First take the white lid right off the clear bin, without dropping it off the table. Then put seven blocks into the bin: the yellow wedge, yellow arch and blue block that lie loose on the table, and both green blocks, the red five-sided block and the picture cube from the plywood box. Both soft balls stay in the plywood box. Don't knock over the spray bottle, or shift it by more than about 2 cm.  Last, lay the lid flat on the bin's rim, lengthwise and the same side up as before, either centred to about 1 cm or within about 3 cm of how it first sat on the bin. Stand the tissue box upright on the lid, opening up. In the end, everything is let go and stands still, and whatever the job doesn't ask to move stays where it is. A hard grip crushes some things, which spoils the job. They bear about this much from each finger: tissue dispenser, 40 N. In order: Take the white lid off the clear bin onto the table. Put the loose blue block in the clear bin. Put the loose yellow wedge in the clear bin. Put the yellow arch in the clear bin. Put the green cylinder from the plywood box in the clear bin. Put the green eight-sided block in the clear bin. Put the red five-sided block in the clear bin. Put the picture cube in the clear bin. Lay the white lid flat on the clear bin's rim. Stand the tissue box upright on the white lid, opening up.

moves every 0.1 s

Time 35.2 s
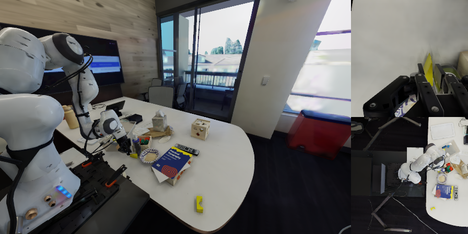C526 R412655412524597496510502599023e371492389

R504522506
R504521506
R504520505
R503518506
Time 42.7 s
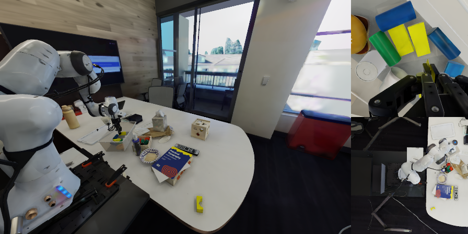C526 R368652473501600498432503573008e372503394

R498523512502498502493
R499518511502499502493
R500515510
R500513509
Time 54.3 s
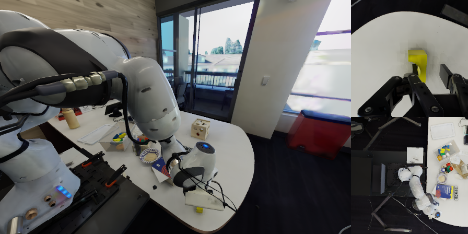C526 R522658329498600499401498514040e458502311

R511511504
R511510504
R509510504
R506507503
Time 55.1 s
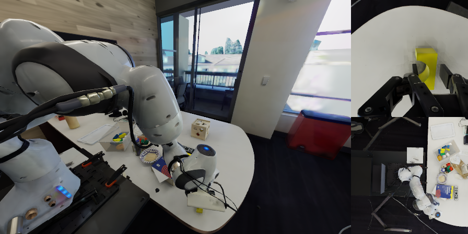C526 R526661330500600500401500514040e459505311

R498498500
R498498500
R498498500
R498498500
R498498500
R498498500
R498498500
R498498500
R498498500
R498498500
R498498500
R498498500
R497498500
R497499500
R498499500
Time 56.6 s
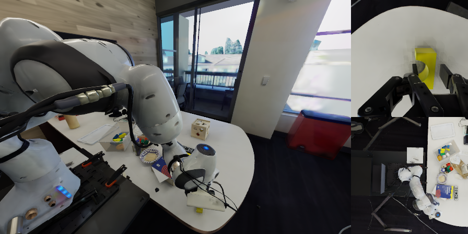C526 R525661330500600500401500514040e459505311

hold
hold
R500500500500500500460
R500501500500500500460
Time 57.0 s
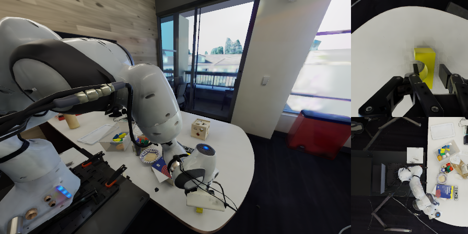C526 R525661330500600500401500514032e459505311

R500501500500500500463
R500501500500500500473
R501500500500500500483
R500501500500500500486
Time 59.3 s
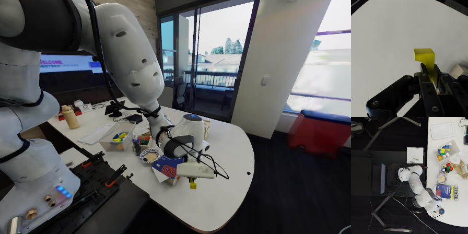C526 R515634345505600500401505512014e445481318

R430478567499500497490
R434480564499500496490
R438480562499500496490
R441479561500500495490
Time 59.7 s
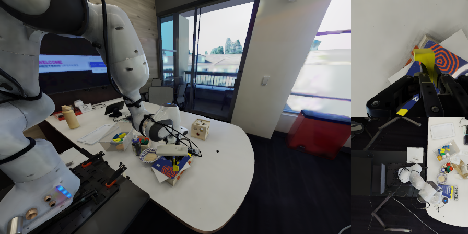C526 R494630367507600499401507511014e437473331

R442479561500500495490
R443480561500500495490
R444480562500500495490
R445480563500500495490
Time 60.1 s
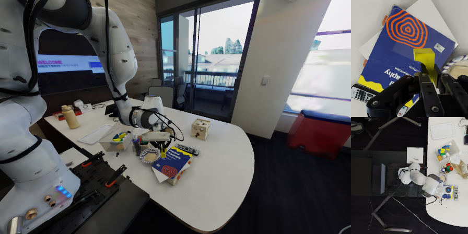C526 R476626387510599499401510509014e427469342

R445481564500500495490
R446481564500500495490
R446482562500500495490
R447483561499500495490
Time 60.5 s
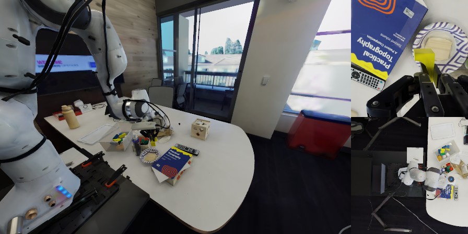C526 R457622408514599501401513508014e417466351

R449483561498500495490
R452483564498500495490
R452483568498500495490
R452484570498500495490
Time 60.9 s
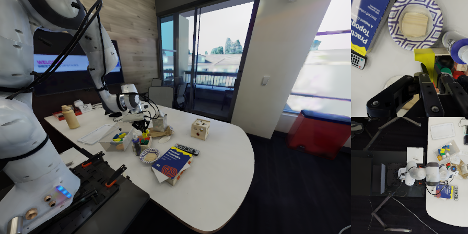C526 R440618427517598501402517507014e408465358

R450485571498500495490
R449488573498500496490
R448491574498501497490
R447494575498501497490
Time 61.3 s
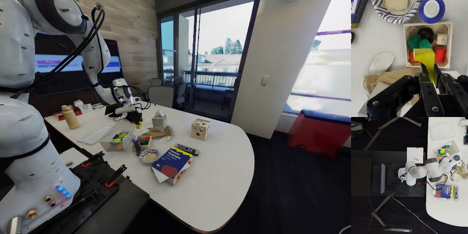C526 R423612447523597501403522505014e401467364

R446495576498501498490
R445496577498501498490
R444496577497501498490
R443498578497502498490
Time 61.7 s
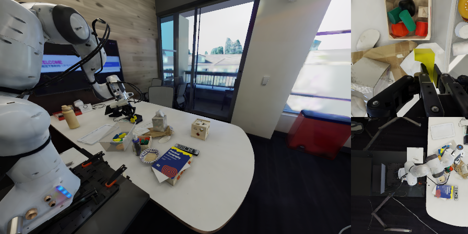C526 R406608467526596501404526503014e395473373

R442500578497502498490
R445520574498502498490
R449538569498501498490
R465566552497501498490
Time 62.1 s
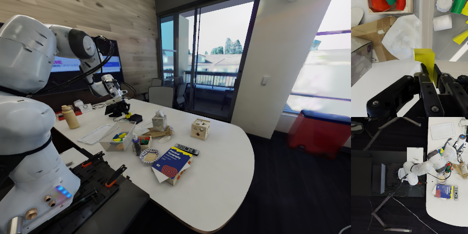C526 R389611486529596502404529502014e388485384

R480586537497501497490
R495598524498501496490
R503601517498501496490
R503590516500500497490
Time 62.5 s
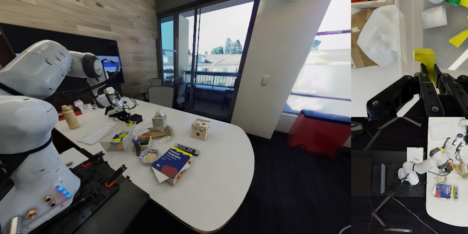C526 R386637489532595498405532501014e384504395

R502578516501500497490
R501557516
R500541515
R500529514
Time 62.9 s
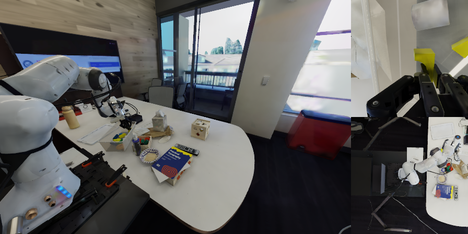C526 R386654490534594497406534501014e383519399

R500524512
R500517510
R500512509
R500508508
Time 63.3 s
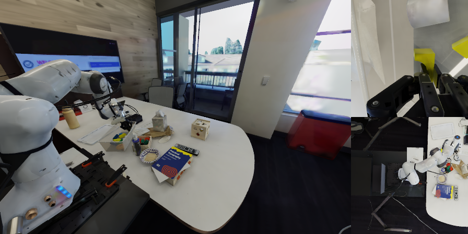C526 R386658491534594498406534501014e382523400

R501506507
R501505506501500499514
R501505505501500499508
R500505504501500500508
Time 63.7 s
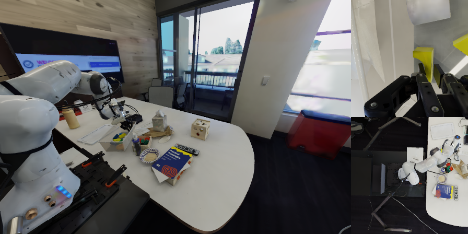C526 R386658492534594499406534501021e382524400

R500505503
R500503502
hold
hold
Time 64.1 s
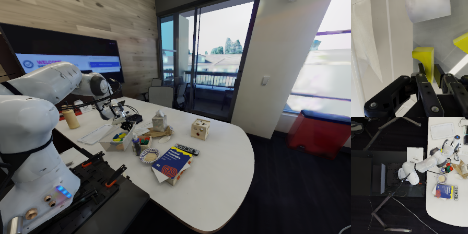C526 R386660493534594499406534501021e382526400

hold
hold
hold
hold
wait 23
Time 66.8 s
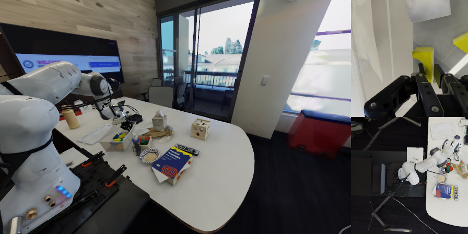C526 R386659493534594499406534501021e382525400

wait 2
R499489500
R497477500
R497457500499498501500
R496441499497495501500
R500426493494491502500
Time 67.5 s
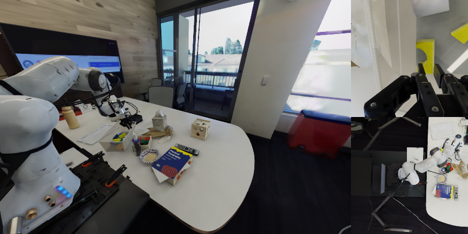C526 R385649495533594501406533500021e383517399

R504418487492489503500
R519427469491487503524
R533440453490486504524
R546465436490487503522
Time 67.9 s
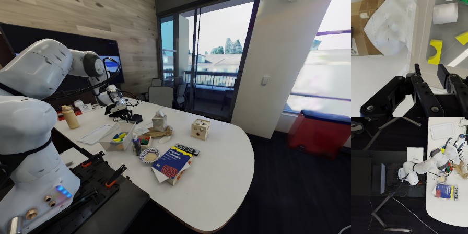C526 R391628490530595499405530487038e388500393

R552484428491487504512
R552497427493487504500
R550503429494487504500
R549505432495487503500
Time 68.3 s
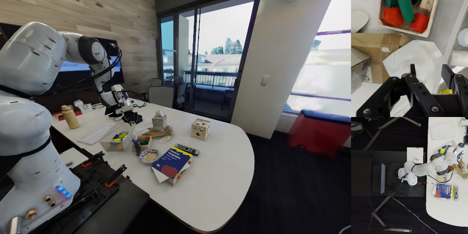C526 R408628469526596494406524476046e398487385

R550505436496487503500
R546512445496486502500
R542519452496486502500
R528524471497487502500
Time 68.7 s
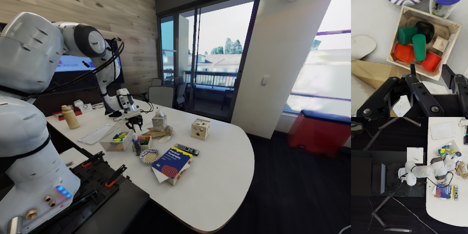C526 R422633450523597491408519466046e405482379

R516527486497488502500
R507519501499491501500
R503513510500493500500
R502508514501494499500
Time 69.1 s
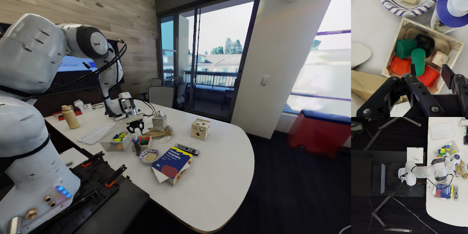C526 R424637445521597490409516461046e408483379

R504505515501495499500
R504504515501496498500
R504504514501496499500
R504505514501497499500
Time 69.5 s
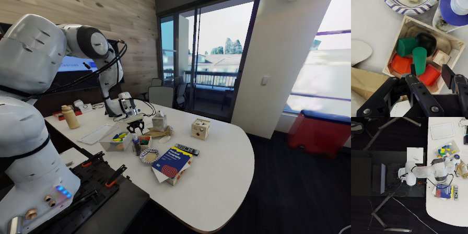C526 R424637446522597491411516458046e408484379

R503505512
R502504508
R500503504
hold
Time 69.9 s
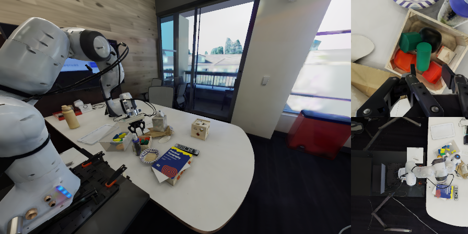C526 R425639449522597492411517457046e409485380

hold
R500498499
R501497498
R501498498
R501498498
R501498498
R501498498
R501498498
R500498498
R500498498
R500498498
R500498498
R500498498
R499498498
R499499498
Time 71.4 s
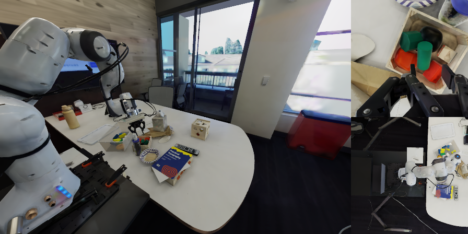C526 R425639449523597492411517457046e409486380

R499499497
R499500497
R499500497
hold
hold
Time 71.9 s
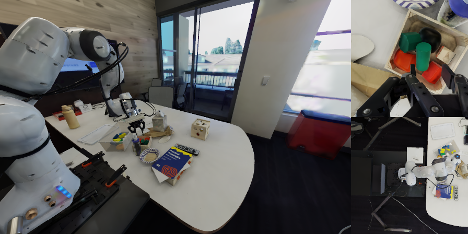C526 R424639448523597491411517457046e408485380

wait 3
R503510501
R505518501499500499500
R505520502
R505525503
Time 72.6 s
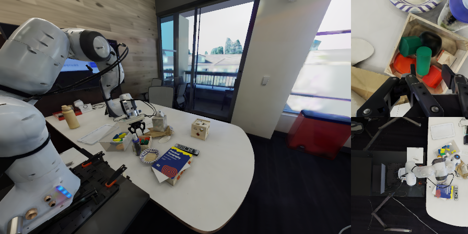C526 R425640446523597490411517457046e408486381

R505527506
R505527509
R505525511
R504523511
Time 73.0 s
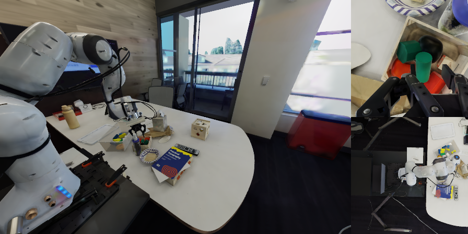C526 R427645445524596488411517457046e409489383

R503522511503499501500
R503521511503499501500
R503521511503499501500
R502520511503499501500
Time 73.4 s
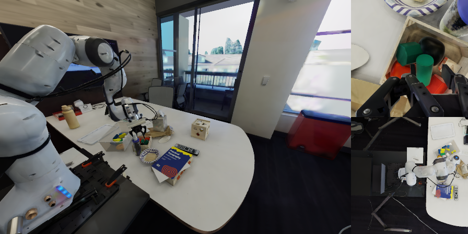C526 R427647444524596487411516457046e409491384

R501518511504499501500
R501515512504499501500
R501513512503499501500
R501511512503499500500
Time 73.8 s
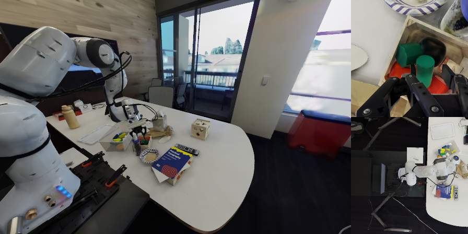C526 R428649444524596488411516457046e409492384

R500511512503499500500
R500511511
R500511509
R500508506
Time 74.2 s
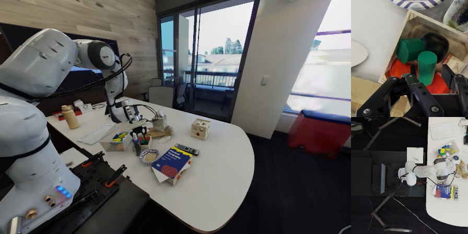C526 R427651446524597490412517457046e410494385

R501505504
R501501502
hold
R500497499
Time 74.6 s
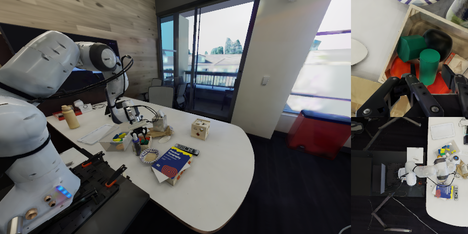C526 R428652448524597491412518457046e410495386

R500497499
R499497498
R499497498
R499497498
R499497498
R499498498
R499497498
R499498498
R499498498
R499498497
R499499497
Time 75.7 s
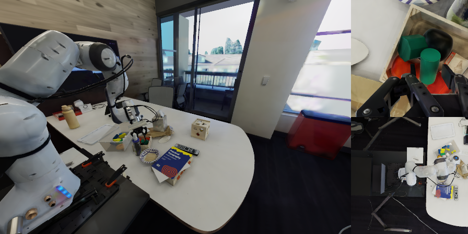C526 R428652448524597491412518457046e410495386

R499499497
hold
hold
hold
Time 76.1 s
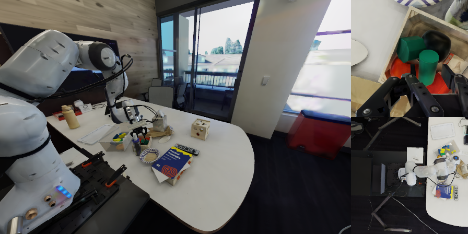C526 R428651447524597491412518457046e410495386

hold
hold
R500501501500500501469
R500501501500500501469
R500501501500500501472
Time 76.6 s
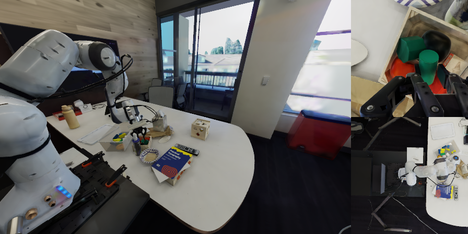C526 R428651447524597491412518457031e410495386

R500501501500500501482
R500501501500500501487
R500501501500500501487
R500501501500500501487
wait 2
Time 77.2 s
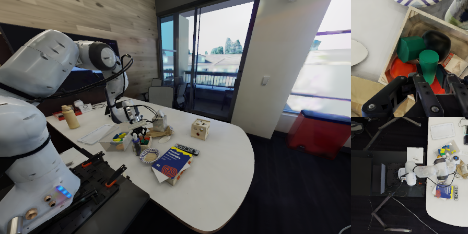C526 R428651447523597491411517457028e410495386

hold
hold
hold
hold
hold
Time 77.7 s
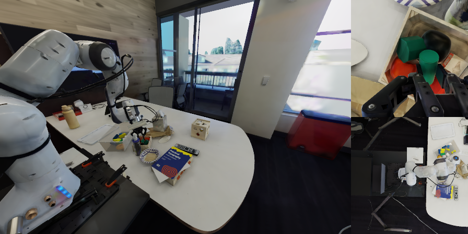C526 R428651447523597491411517457028e410495385

hold
R497489501
R494476502
R491461502
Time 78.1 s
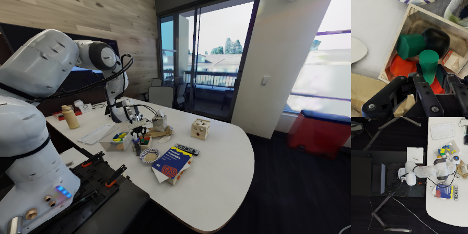C526 R427650449522597492411516457028e410493385

R491448499500501499490
R493431494501504499490
R495419491502507499490
R483421503504510500490
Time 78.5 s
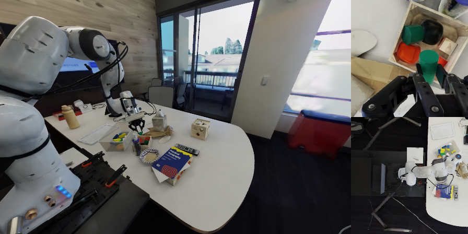C526 R424633453521598495409517462028e408484379

R470428515506512500490
R453451530505511500490
R442472540505511499490
R437489549504512499490
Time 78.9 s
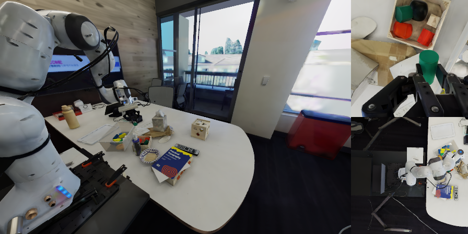C526 R411617463518598501406518471028e402476374

R436498557505513499490
R438506564505513500490
R441511567505513500490
R447530563506514500490
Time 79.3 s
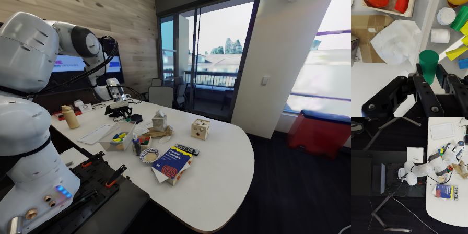C526 R391616480517598506403517481028e395483382

R453546559507516500490
R470569543507516499490
R484585530507515499490
R496585521507512498490
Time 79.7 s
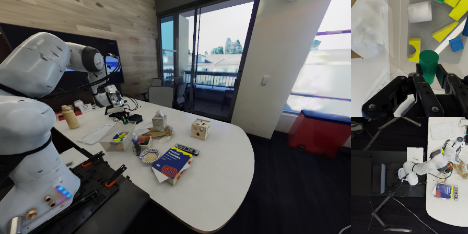C526 R380633489515599508401515495028e390497392

R503577515507510498490
R504556514506507497490
R503539513505505497490
R502526512504503496490
